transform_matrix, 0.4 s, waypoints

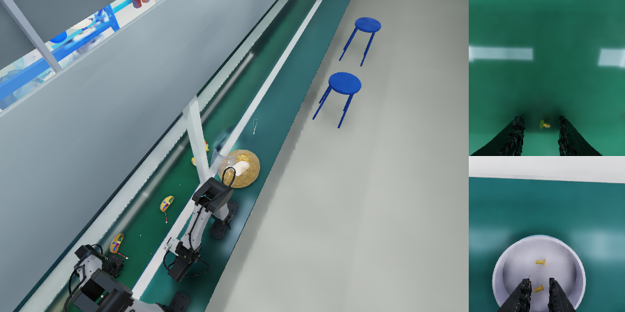R 90 -4 23, 39 -1 -92, 0 -100 2, 15. L 316 188 4, -3 0 -100, 0 -100 0, 27. Camera -203 64 1147, 24 -49 -84, -90 -44 0
right matrix: 0.923 0.001 0.386 0.090 0.007 -1.000 -0.015 -0.004 0.386 0.016 -0.922 0.023; gripper: 0.015
left matrix: 1.000 0.001 -0.027 0.316 0.001 -1.000 0.003 0.188 -0.027 -0.003 -1.000 0.004; gripper: 0.027

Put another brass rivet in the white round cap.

right matrix: 0.941 0.001 0.339 0.129 0.006 -1.000 -0.015 -0.026 0.339 0.016 -0.941 0.067; gripper: 0.014
left matrix: 1.000 0.001 -0.015 0.316 0.001 -1.000 0.003 0.187 -0.015 -0.003 -1.000 0.001; gripper: 0.000
